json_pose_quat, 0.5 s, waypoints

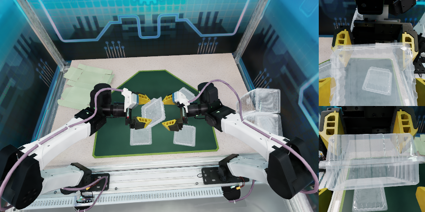R 214 -48 215, 5 97 -23, 100 -5 1, 92. L 214 17 238, 1 -98 -18, -100 -1 0, 83. Camera -136 -6 824, 53 -3 -85, -6 -100 0
{"right": {"position": [0.214, -0.048, 0.215], "rotation": [0.424, -0.566, -0.542, -0.453], "gripper": 0.092}, "left": {"position": [0.214, 0.017, 0.238], "rotation": [0.452, 0.547, -0.540, 0.453], "gripper": 0.083}}

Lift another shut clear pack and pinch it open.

{"right": {"position": [0.213, -0.028, 0.217], "rotation": [0.439, -0.554, -0.555, -0.439], "gripper": 0.093}, "left": {"position": [0.213, 0.017, 0.237], "rotation": [0.452, 0.547, -0.540, 0.451], "gripper": 0.068}}
